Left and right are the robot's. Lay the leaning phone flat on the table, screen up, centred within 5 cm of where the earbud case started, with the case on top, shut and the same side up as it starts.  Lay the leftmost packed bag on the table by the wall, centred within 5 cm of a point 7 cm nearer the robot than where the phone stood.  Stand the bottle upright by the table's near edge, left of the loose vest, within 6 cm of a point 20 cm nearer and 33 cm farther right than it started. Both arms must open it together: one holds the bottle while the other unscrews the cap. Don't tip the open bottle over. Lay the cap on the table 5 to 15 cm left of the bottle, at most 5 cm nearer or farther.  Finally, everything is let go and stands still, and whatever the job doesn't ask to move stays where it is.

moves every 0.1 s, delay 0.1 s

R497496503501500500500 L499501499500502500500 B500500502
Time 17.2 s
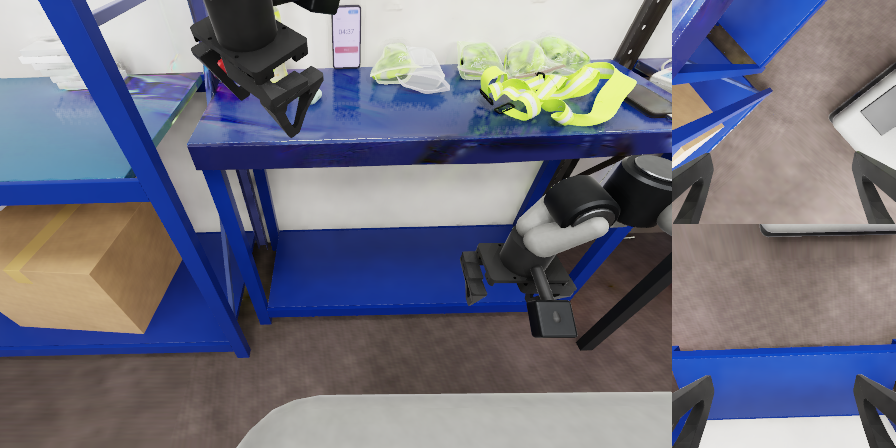C545 R561616322499600499400499501089e621558262 L479548345500596529572520433089e434495273

R493493505503500500500 L499503498499504501500
R491489508504500500500e500487508 L498505497498505501500
R490489508504500500500e501483509 L497506497498505501500e497501499
R493490508503500500500 L498506497498504501500e501496495
R494490508503501499500 L498503497499504501500
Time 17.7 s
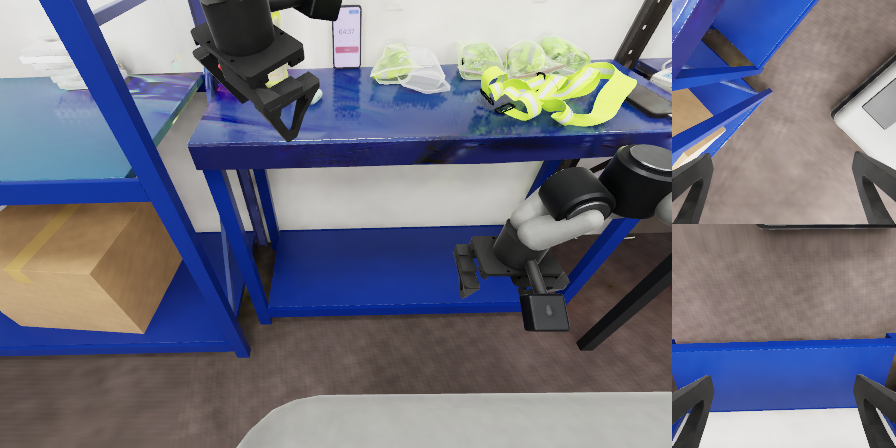C545 R558611325498600504400498500089e621554265 L478549345501596526567519428089e432497274

R492491506503501500500e499488506 L500501498500505501500
R491490507504500500500e500484507 L499504497498505501500
R491487510505500500500 L496506497497505501500e499497494
R491488510505500499500 L497506497498506501500e502492489
R489490507504500500500 L498501497499506501500
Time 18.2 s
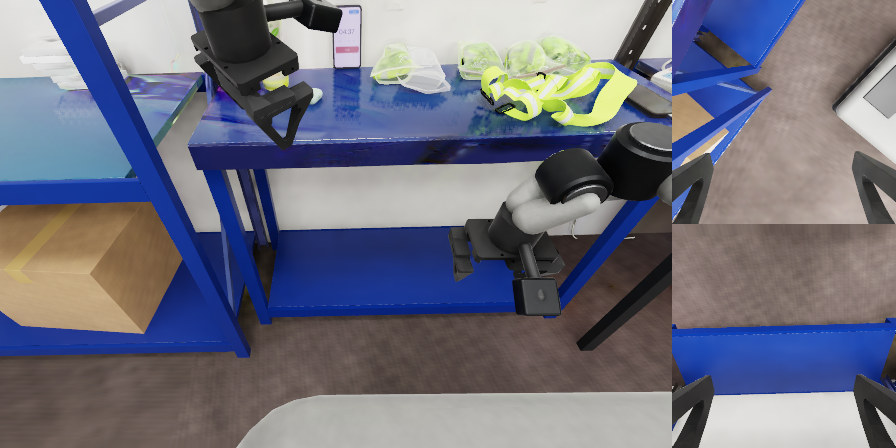C545 R555607329499600509400499501089e620549267 L477552344502597523560517422089e432497272

R490491506503500500500e498485507 L500499499500505501500
R492490508504500499500e498479508 L500503498499505500500
R493486512505500499500 L499504498499506501500e504490487
R493486513505501500500 L498505497499505501500e506488485
R491489509504501500500 L499499499500505501500
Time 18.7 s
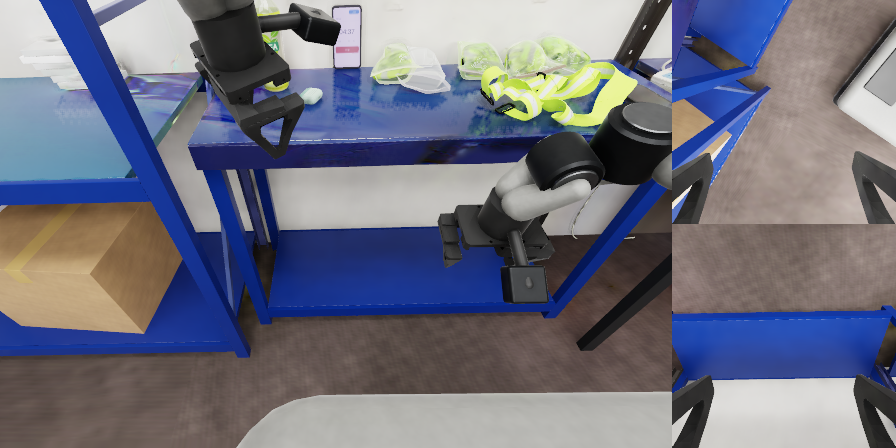C545 R551602332498599515400498500089e619544270 L476554343503598521553516417089e432494268

R491490507504501499500e497486507 L501498500501506501500
R490489508504500500500e496481507 L498504497499506501500
R491486511505500501500 L498506496498506501500
R495489511504501500500 L499503498499504501500
R491492506503500500500 L500502498500504501500
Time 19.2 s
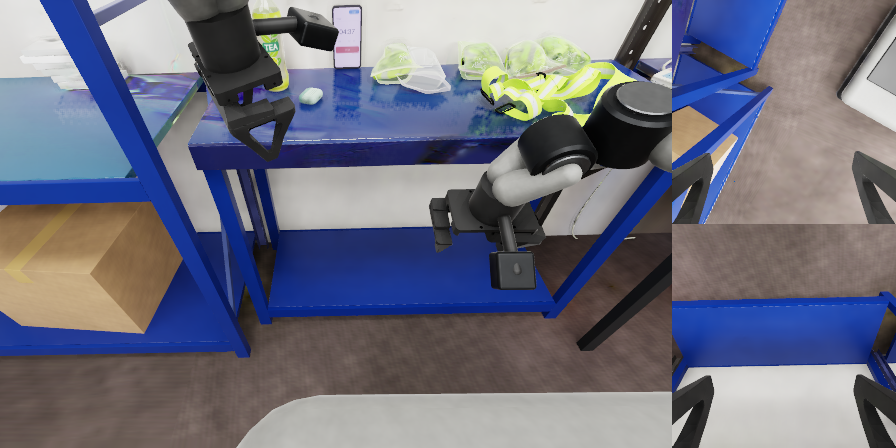C545 R547597335499598519400499500089e618540273 L476553343504598521546517413089e433492264

R491491507504500500500e496487506 L499504497499505501500e503495493
R491489509504500499500e495483506 L498505497498505501500e503495492
R491486510505500500500 L498501499499505501500
R491486512505501500500 L500501499499506501500
R490489509504500500500 L498504497499506501500
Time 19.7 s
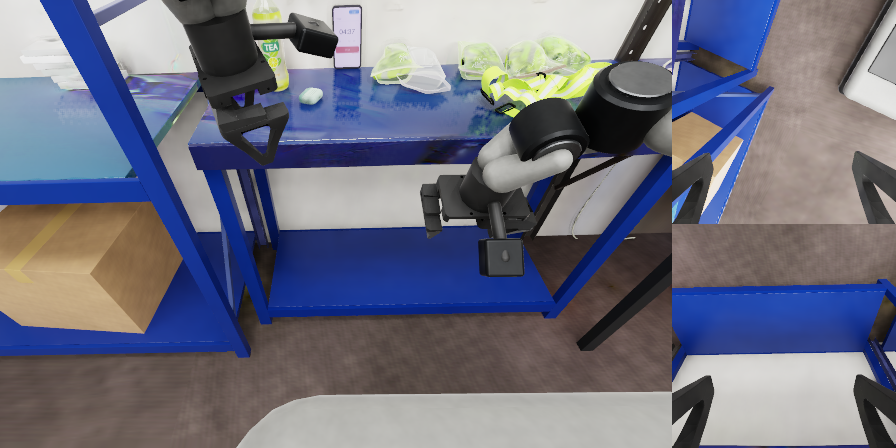C545 R544592338499597525400499500089e616536275 L475554342504598519538516409089e433491262

R489489508504500500500e494488507 L497505497499505501500
R493492507504501500500e495484504 L498503497499503501500
R493490508504500500500 L500503497499504501500
R492489509504500500500 L500504497499506501500
R490489508504500500500 L499505497498506501500
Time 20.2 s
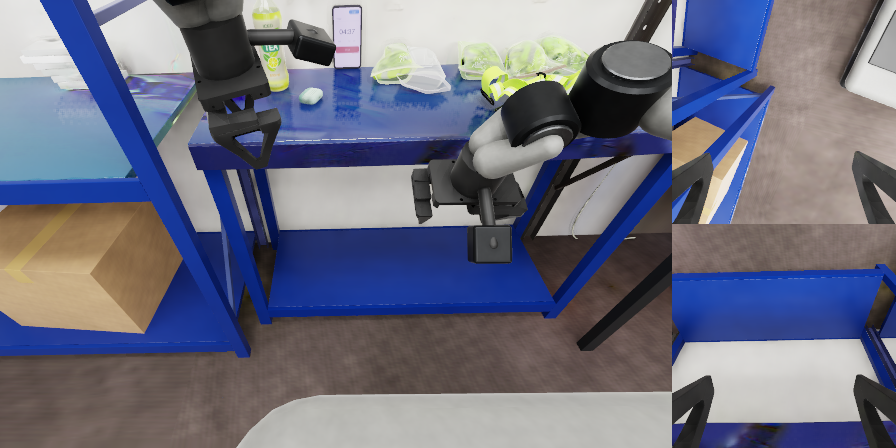C545 R540588342499595530400499500089e614532278 L474555342504598518531516406089e433491260

R490489508504500499500e494489506 L498505497498505501500
R491488509504500499500e493486506 L498504497498505500500
R490487510505500500500 L497504497499505501500
R489488509505500501500 L497504497499505501500
R491492506503500500500 L499504497499505501500
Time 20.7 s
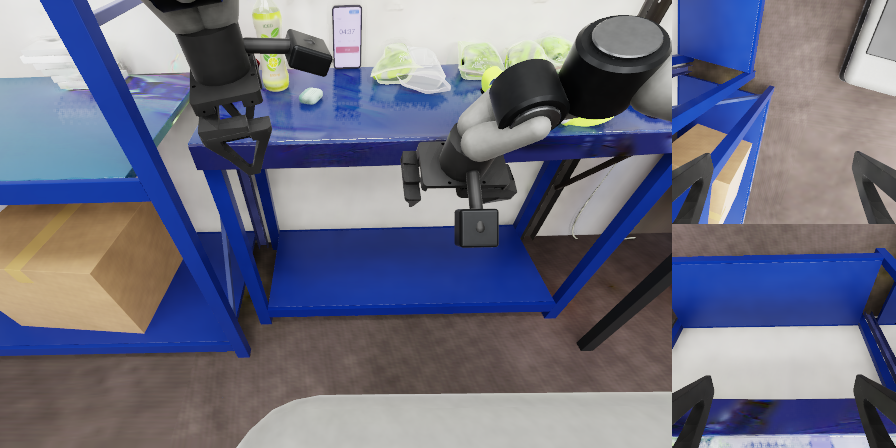C545 R537583345499594535400499500089e612528280 L473556341504599515523514404089e432491259

R492492506503500500500e494491504 L499504497498505501500
R492490508504500500500e494488504 L499504497498505501500
R490488508505500500500 L499504497499505501500
R488488508504500500500 L498504497499505501500
R489490507504500500500 L498504497498505501500
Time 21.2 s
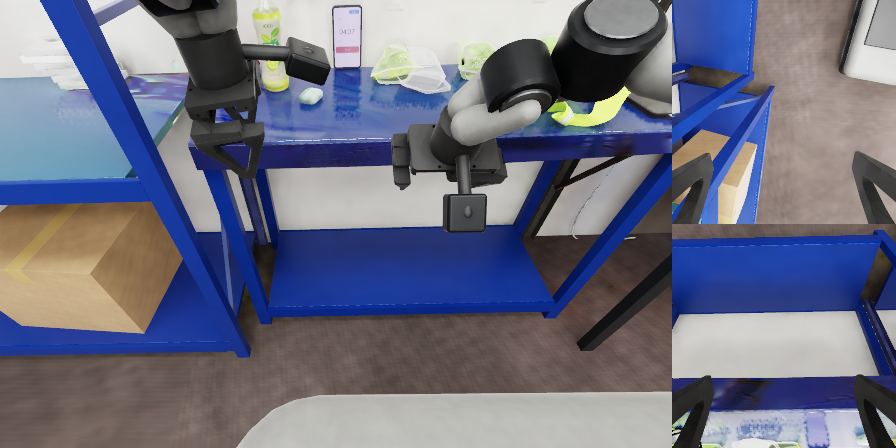C545 R533577349499591541400499500089e610525282 L472558340504599513515513402089e431491258

R491490508504500500500 L498505496498506501500
R491489508504500499500e493490505 L498505497499506501500
R493492507503500499500e493488504 L497504497499503500500
R492490507504500500500 L499504497498504500500
R490490507504500500500 L499505496498505501500
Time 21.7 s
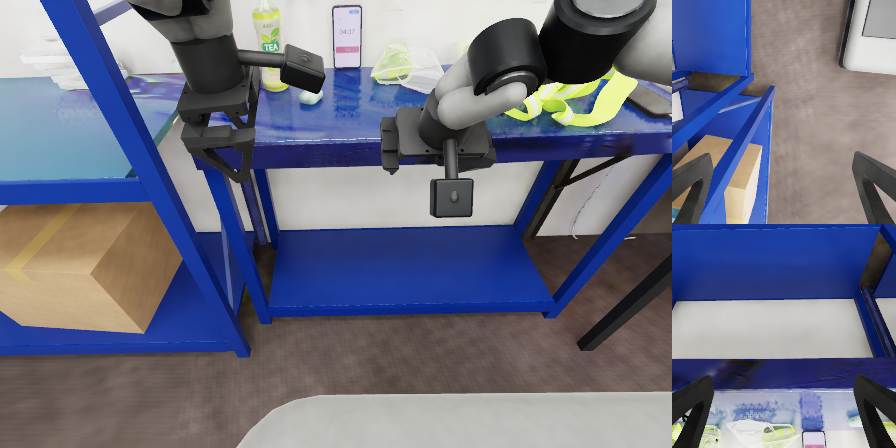C545 R530573352500589545400500500089e607523284 L471558340505599511507511401089e431492256

R490490507504500500500 L498506497498505501500
R490490508504500500500 L497506497498505501500
R492490508504500499500 L498506497498506501500
R491488509504501499500e492492505 L497507496498505501500
R491487509505501499500e492490505 L496507496498505501500
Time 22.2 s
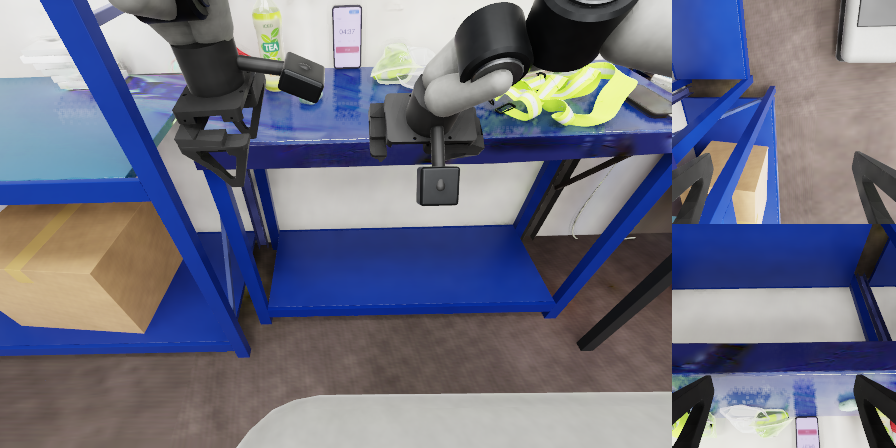C545 R526568356499586550400499500089e605522287 L470560339504599509498510400089e430492256

R492491506504500500500 L497505497498504501500
R491494505503499500500 L498505497498504501500
R491493506503500500500 L498506498498504501500
R489489508504500500500 L497507497498505500500
R490489508504500500500 L496507497498505500500
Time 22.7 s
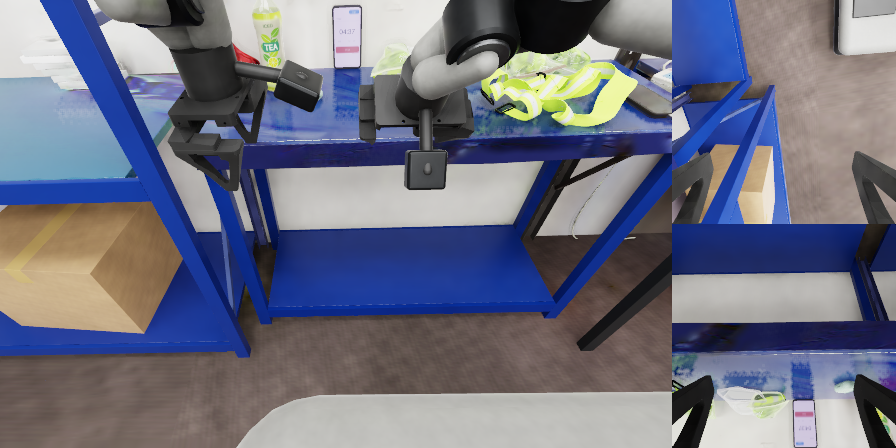C545 R522564358499584554400499499089e602519288 L470561338504600508490508401089e430493255

R491489508504500499500 L496506496498505501500
R491488508504501499500e492491504 L497506497498505501500
R490488508505500499500e491490504 L497506497498505501500
R493491506504500500500 L497506497498503501500
R491494505503500501500 L497506497498503501500
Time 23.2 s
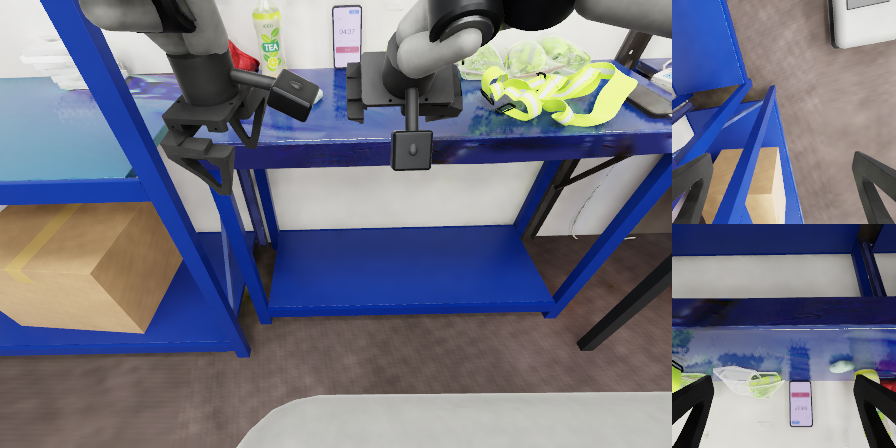C545 R519558362500580560400500500089e599517291 L468562338503600506482506402089e429493254

R491492507503500500500 L498506497498505501500
R489489507504499500500 L497507497498505501500
R489490506504499500500 L496507496498505501500
R491490506504500500500 L497506497498505501500
R492491506503500499500e492492502 L497505497498504500500
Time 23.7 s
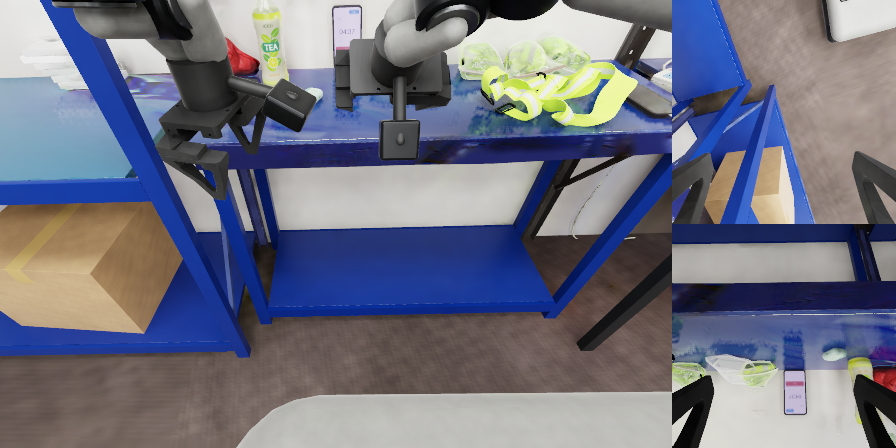C545 R516554365499578563400499499089e597516292 L468563337502600504474504404089e428494254

R493491506503500499500e492491502 L498505497498503500500
R492492505503500500500 L497505497498503501500
R491496503 L498505498498503501500
R493496503502500500500 L498505498498503501500
R494496503 L498505498
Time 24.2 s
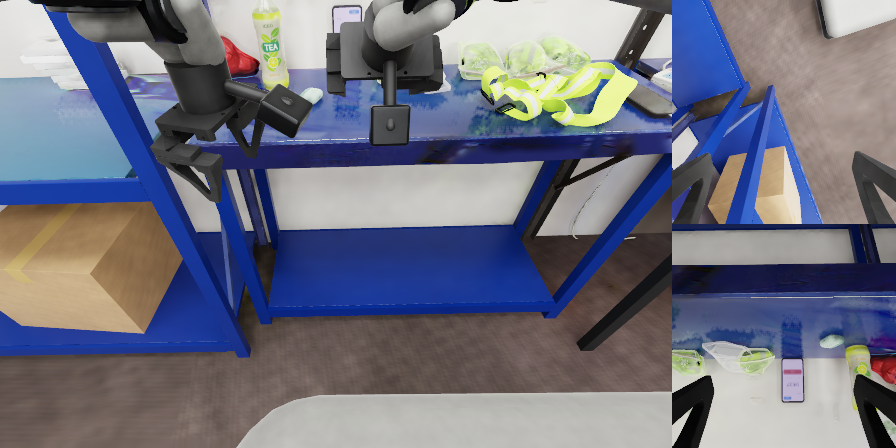C545 R514550368500575566400500500089e594514293 L467564337501600502469502405089e428494254

R494495503503500500500 L499504497499502500500
R495496503 L499505497499503500500
R495496503e495493500 L499505497
R495497503502500500500e495493500 L499505498498502501500
R494496502 L499504498
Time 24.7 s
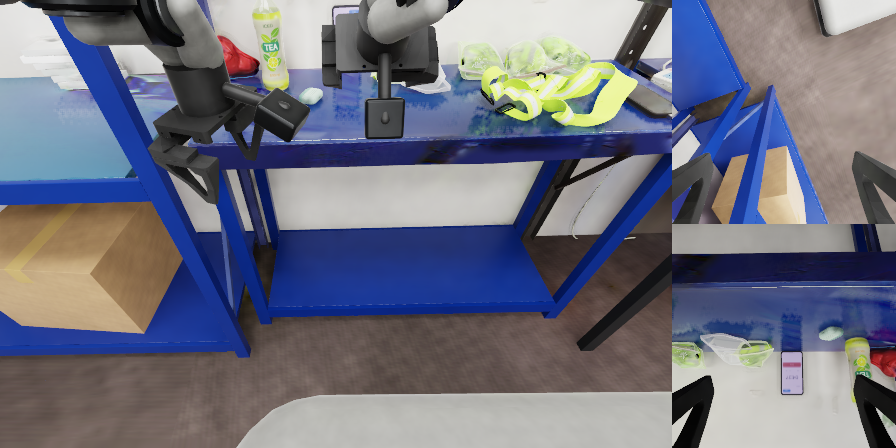C545 R513548370501573568400500500089e593513294 L466565336501600502466502406089e428494254

R493498501 L499504498499502500500
R494498501501499500500 L500504498499503500500
R494497502502500500500 L499504498
R494497502 L499503498499502501500
R494496502 L499502499
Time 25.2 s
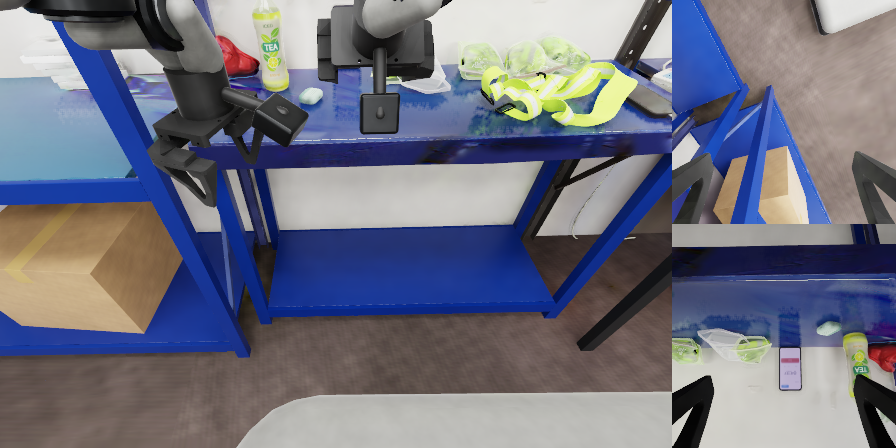C545 R511547370500572569400500500089e592512294 L466566336500600501464501407089e428495255

R495496503502500500500 L499502499499502500500
R496498502 L500502499
R497499501
R498499500e498495499
R498499500e498495499
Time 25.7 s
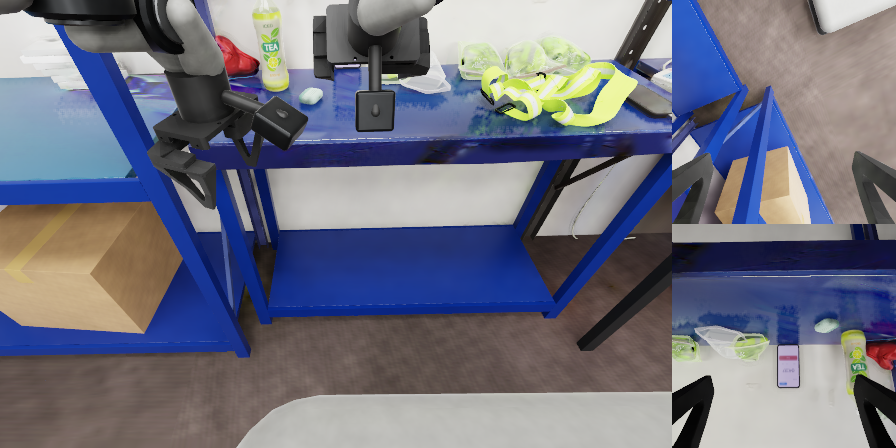C545 R510545371500572570400500500089e591511295 L466566335500600500463500407089e428495255

R497499500
R498503500
R499502500
hold
hold
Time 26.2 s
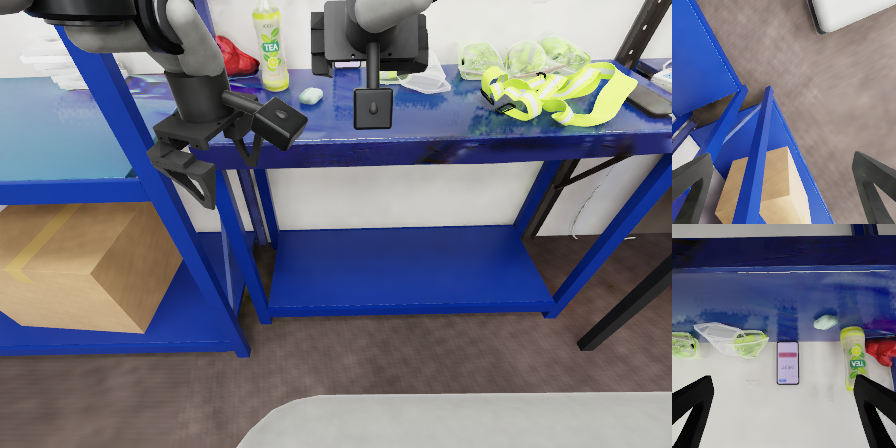C545 R510545371500571570400500500089e590511295 L466566335500600500462500407089e428495255

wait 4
B505499500
B510497500
B514496500
B518495500
B518495500
B519495500
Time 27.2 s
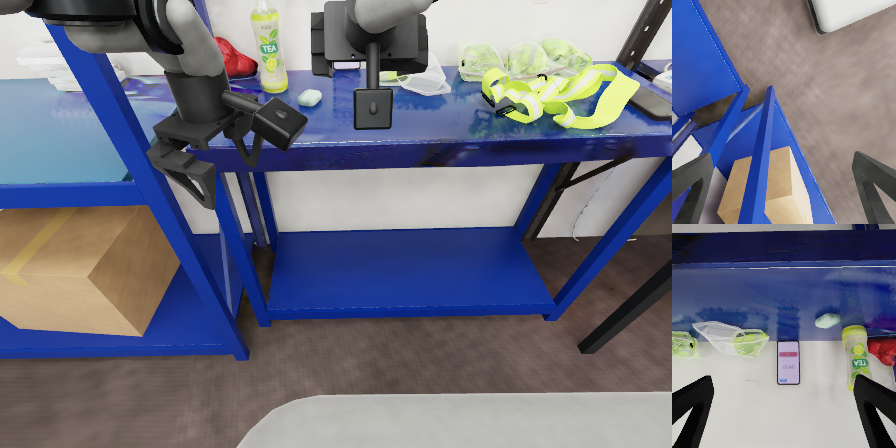C545 R507541371500571570400500500089e587506295 L463562336500600500462500407089e425490255

B519495500
B519495500
B519494500
B519494500
B519494500
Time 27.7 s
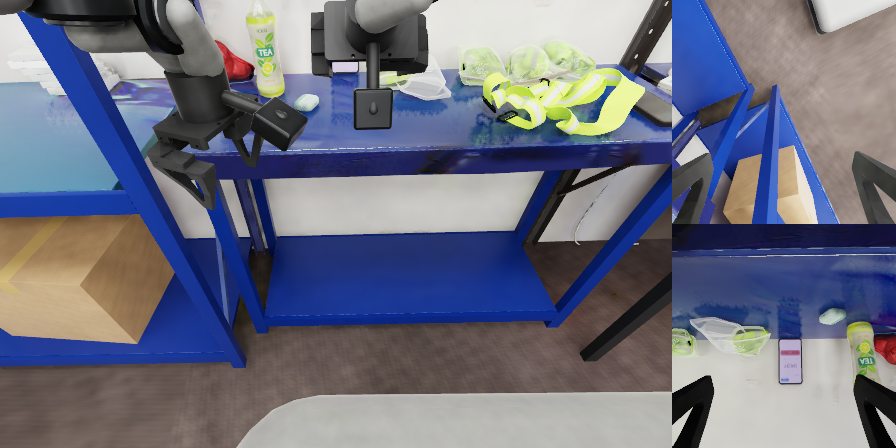C545 R508545371500571570400500501089e588510294 L463566336500600500461500408089e425494256

B519495500
B519495500
B518495500
B518495501
B518494500
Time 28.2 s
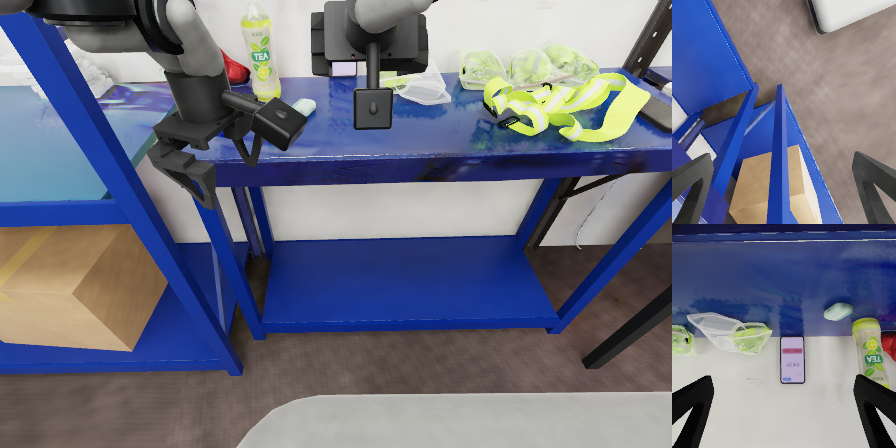C545 R510544370500571570400500500089e591509294 L467565335500600500462500407089e429494254

B519494500
B519494500
B519495500
B519495500
B519495500
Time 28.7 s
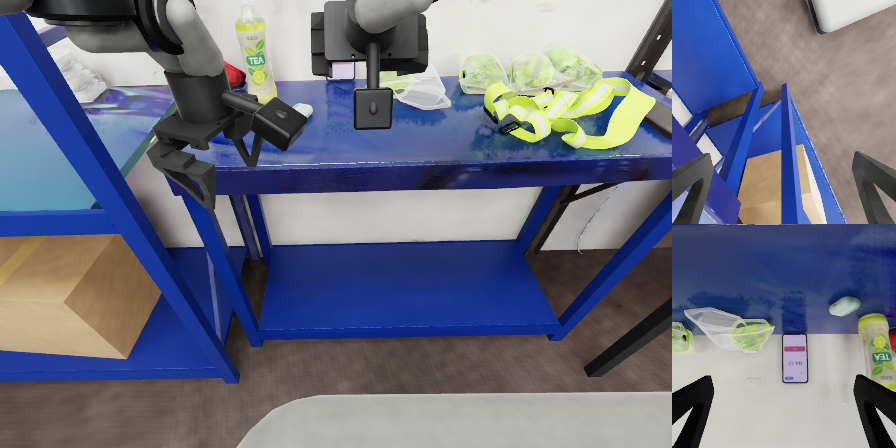C545 R511545373499571570400500499089e592510297 L467566337500600500463500407089e430494256

B519495500
B519495500
B519495501
B518494500
B518494500
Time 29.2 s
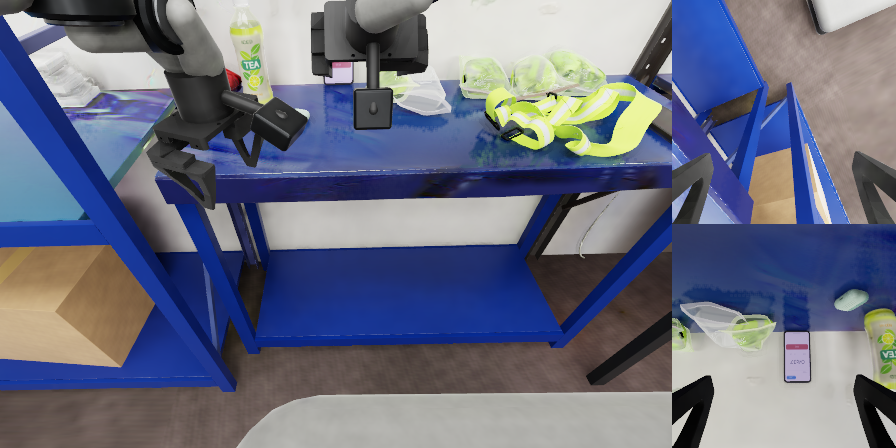C545 R506546376500571570400500501089e586511298 L462567341500600500461500408089e423496260

B518494500
B519495500
B519495500
B519495500
B519495500
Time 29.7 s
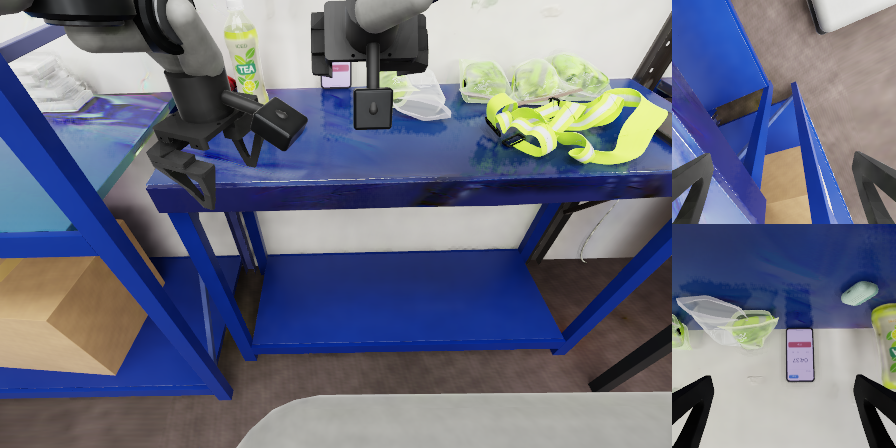C545 R510546372499571570400500499089e591512295 L467567335500600500463500407089e429496254

B519494500
B519494500
B519494501
B519495500
B519495500
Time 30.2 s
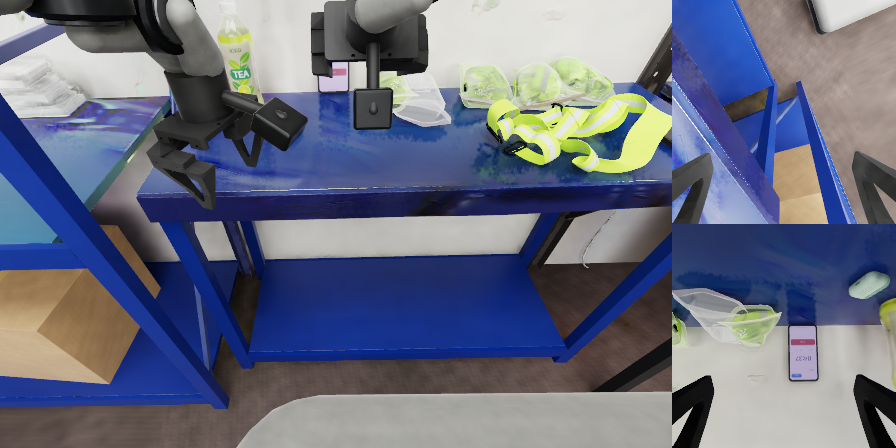C545 R508543373500571570400500500089e589508296 L464564337500600500462500407089e426492257

B518495500
B518495500
B518495500
B519495500
B519494500
